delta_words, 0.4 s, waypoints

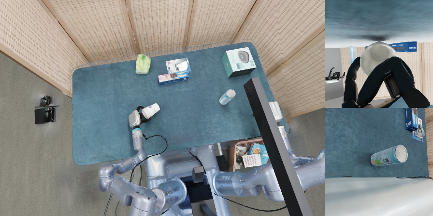R 510 909 274, -52 75 41, -16 -56 81, 86, tips -25 76 136, -33 146 142, -36 73 93, -45 82 72, -60 80 61. L -109 1066 280, 78 28 56, -57 -5 82, 71, tips 33 78 131, 46 139 137, 41 79 82, 52 86 67, 65 83 53. Camera 1113, -1 96 28, 100 1 0

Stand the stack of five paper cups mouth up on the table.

R left 50 down 36 away 2 tipnear 6 ccw 1 tipleft 8 close 2 L right 26 up 29 away 29 tipnear 1 cw 5 tipleft 9 close 3
